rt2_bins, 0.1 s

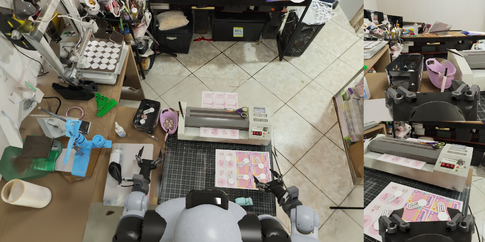R 289 -318 111, 76 28 -58, 35 -94 -1, 90. L 402 223 123, 95 -13 -28, -12 -99 4, 90. Camera -16 42 1273, 45 3 -89, 2 -100 -2

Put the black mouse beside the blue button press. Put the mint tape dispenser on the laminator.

0 123 130 128 129 128 142 0 121 137 130 129 131 131 0
